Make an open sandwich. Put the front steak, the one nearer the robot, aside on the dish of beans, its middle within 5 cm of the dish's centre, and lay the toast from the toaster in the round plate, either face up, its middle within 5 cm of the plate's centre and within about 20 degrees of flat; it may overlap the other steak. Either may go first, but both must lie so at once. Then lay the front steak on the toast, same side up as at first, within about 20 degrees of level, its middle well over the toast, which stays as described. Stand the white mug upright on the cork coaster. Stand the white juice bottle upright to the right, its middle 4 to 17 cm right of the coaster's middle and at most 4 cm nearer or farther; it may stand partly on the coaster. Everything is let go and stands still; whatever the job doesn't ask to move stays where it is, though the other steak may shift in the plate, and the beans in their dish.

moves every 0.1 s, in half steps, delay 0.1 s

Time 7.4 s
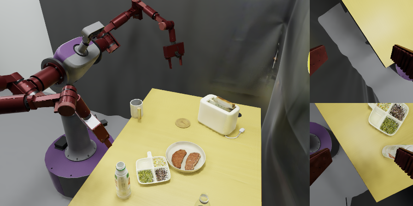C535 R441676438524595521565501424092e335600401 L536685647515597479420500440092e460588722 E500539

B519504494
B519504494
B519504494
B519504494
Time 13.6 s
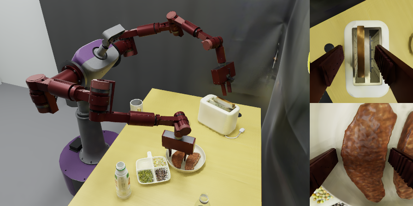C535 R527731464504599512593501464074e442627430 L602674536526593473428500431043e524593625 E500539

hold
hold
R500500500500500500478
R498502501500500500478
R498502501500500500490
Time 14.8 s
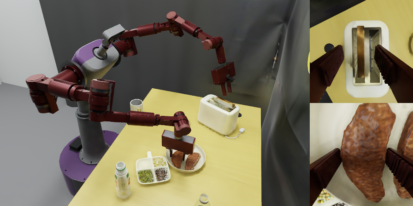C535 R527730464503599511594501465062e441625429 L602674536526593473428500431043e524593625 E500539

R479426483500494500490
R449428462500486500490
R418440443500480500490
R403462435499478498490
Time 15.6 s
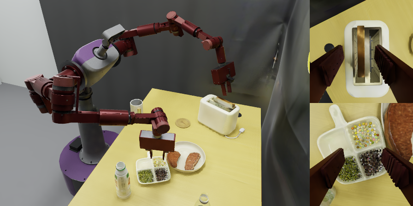C535 R496715446500599513600501490053e417612408 L602674535526593473428500431043e524593625 E500539

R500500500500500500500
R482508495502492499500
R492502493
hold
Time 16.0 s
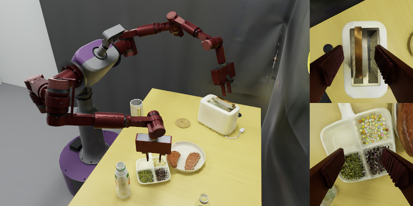C535 R496716445500599512600501490052e415612406 L601674534525593472427500431043e524593624 E500539

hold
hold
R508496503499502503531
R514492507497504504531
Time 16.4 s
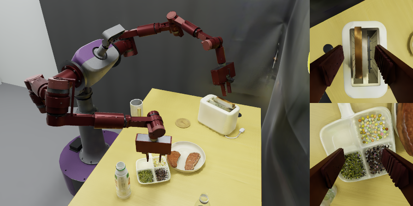C535 R496715445500599512599501490074e417613408 L601674534525593472427500431043e524593624 E500539

R532484516497508508510
R549478523495510513500
R567482534494514516500
R577490541493518519500
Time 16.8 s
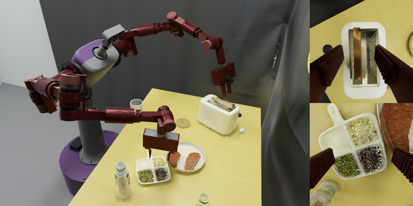C535 R504712448493599509598508482083e425614416 L601674533525593472427500432043e524593624 E500539

R569500538493516519500
R560506533494514514500
R538506524496508511500
R523504516498504505500
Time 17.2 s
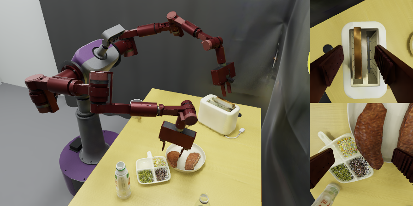C535 R519712456481598506594520470083e444621436 L601674534525593472427499431043e524593624 E500539

R511502508
hold
hold
hold
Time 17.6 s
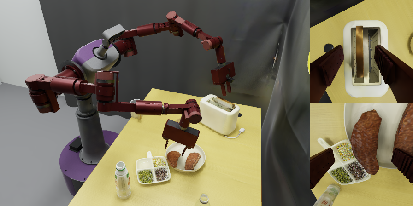C535 R521712457481598506593520469083e447624441 L601674535525593473428499431043e524593625 E500539

R500508500
R498518501501500502500
R496536500502502504500
R496550500503504505500
R494548501
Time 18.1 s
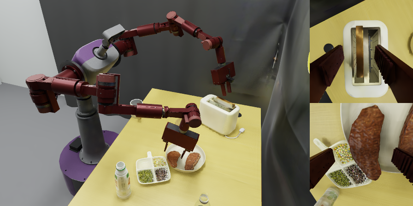C535 R520719457479597507592523468083e448627441 L601674535525593473428499431043e524593625 E500539

R493540503
R495530503
R496522500
R498510501
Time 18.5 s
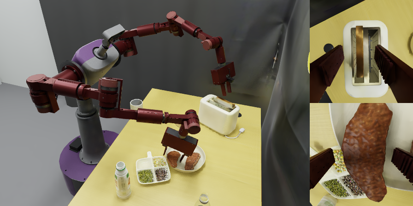C535 R519725458478597508592523469083e449631441 L601674535525593473428499431043e524593625 E500539

hold
hold
hold
R500500500500500500467
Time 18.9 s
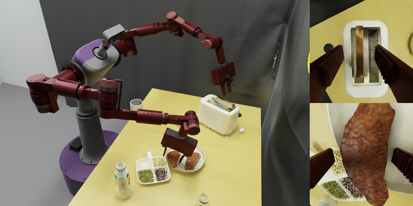C535 R519726458478597508592523469083e449632441 L601674535525593473428499431043e524593625 E500539

R500500500500500500467
R500498500500500500489
R500498500500500500490
R500500500500500500490
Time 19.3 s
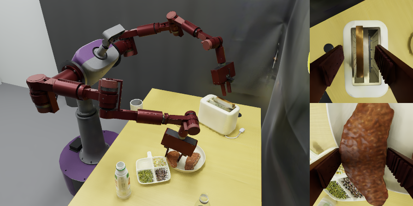C535 R519726458478597508592523469062e448631440 L601674535525593473428499431043e524593625 E500539

R500500500500500500490
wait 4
R500486500
R500476500
R491452500503498496490
R481430498504496494490
R452438483511490486490
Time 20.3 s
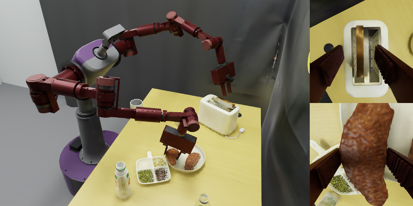C535 R517719458479597508593523470062e445627436 L601674535525593473428499431043e524593625 E500539

R423454472518484478490
R415478451519482475490
R420500442520480473490
R439520445518486478490
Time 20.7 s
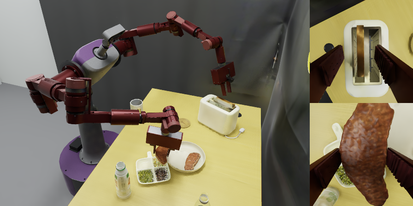C535 R500713450495598521599508487062e422618411 L601674536526593473428500431043e524593625 E500539

R457534450515492484490
R477530471506496490490
R492526488
R499514498
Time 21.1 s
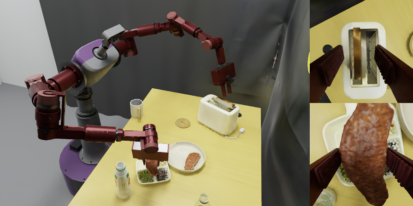C535 R493719442502596527600500490062e407621399 L601674533525593472427499432043e524593624 E500539

hold
hold
hold
R500508500502498499490
R498518501
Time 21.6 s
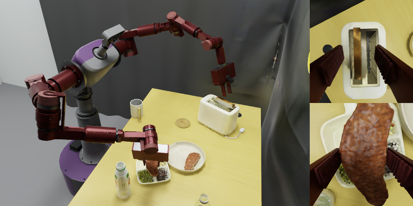C535 R493720442502596527600500491062e408622399 L601674534525593472427499432043e524593624 E500539

R499530503501498502490
R501536502
R500526500
R500516500
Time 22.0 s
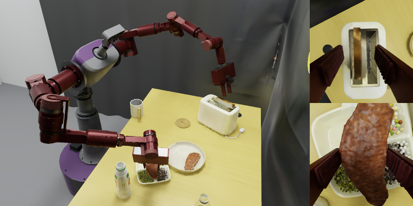C535 R493726443501596529600501492062e408625399 L601674534525593472427499432043e524593624 E500539

R500508500500500500517
R500502500500500500517
R501500502500500500505
R503500501
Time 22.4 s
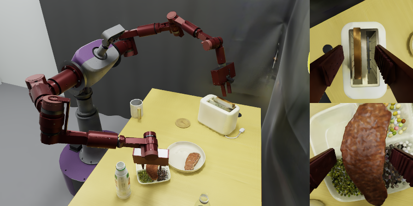C535 R493727443501596528600501492078e409625399 L601674534525593472427499432043e524593624 E500539

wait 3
R500490500 L503512505502498499500
R500478500 L503524510
R501454502 L502552508
R503434501496500500500 L503574505499498498500
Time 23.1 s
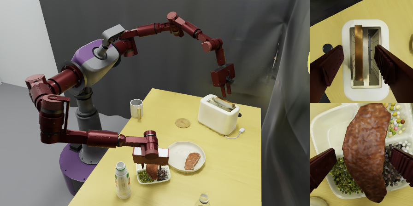C535 R493724442501596528600501492078e409624399 L601678535526593473428500431043e525593624 E500539

R504438505485500501500 L501560502
R506450508476500501500 L499538503
R504468509480500501500 L499518503
R501482506487500500500 L500504500
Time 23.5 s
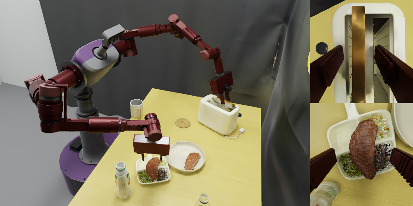C535 R494712444501599517600501491078e410615402 L601689535527593473428500430043e526597625 E500539

R500494504494500501500
hold
hold
hold
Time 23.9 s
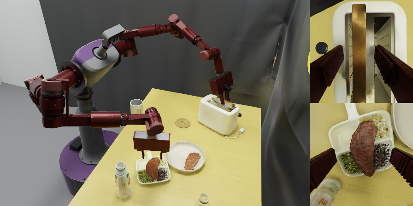C535 R494711445500599513600501491078e411613404 L601690535527593473428500430043e527597625 E500539

hold
L501500502500500500464
L501502502500500500464
L500500500500500500487
hold
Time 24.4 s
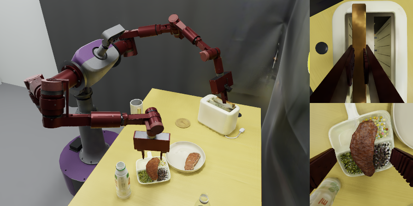C535 R494711445500599513600501491078e411613404 L601690535527593473428500430010e527597625 E500539

hold
hold
L501486502
L501474502
L500444500
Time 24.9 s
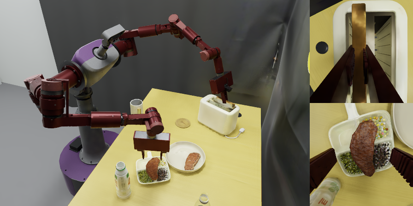C535 R494711445500599513600501491078e411613404 L602688536527593474428501430009e526596625 E500539

L500414500
L499406498
L497410499
L473442482489494505500
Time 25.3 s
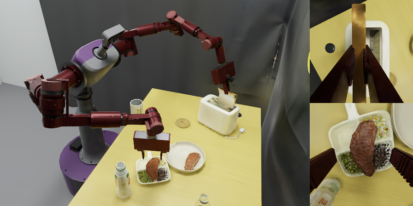C535 R494711445500599513600501491078e411613404 L602669536527593474429501430009e523590626 E500539

L449474467480488510500
L429502454473486513500
L420518445468482516500
L419528441466482516500e491482528
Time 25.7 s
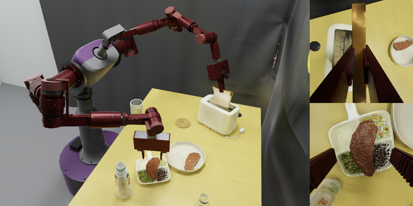C535 R494711445500599513600501491078e411613404 L587668525522588458438479424009e521586631 E500539

L420536439466482516500
L423540437468482516500
L425544436468482516500
L426546433466482516500
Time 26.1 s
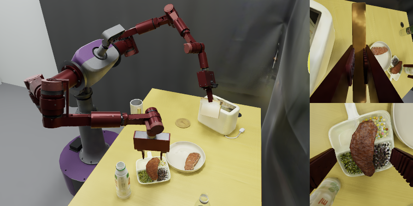C535 R494711445500599513600501491078e411613404 L570677511519577439454452425009e520584632 E500539

L428548433468484516500
L430550432468484517500
L431552429468482517500
L432556428469482515500
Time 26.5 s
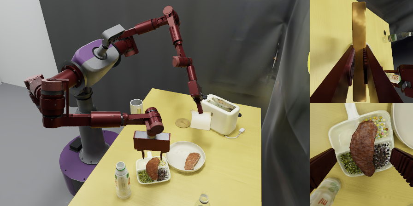C535 R494711445500599513600501491078e412613404 L557685497519563425469431434009e519585625 E500539

L432558428469484515500
L436562426469484515500
L440564427469482515500e481564396
L450564437476486514500e484568410
